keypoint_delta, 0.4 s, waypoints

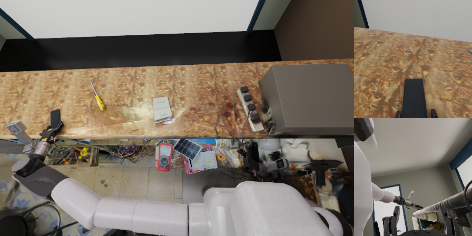R 248 744 68, -75 -63 21, 8 22 97, 70. L -678 726 243, -27 50 82, 95 -1 32, 57. Camera 1074, -5 94 35, 100 6 0

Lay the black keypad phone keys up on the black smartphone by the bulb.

R500500500500499496500501504 L499499500444501482552500518
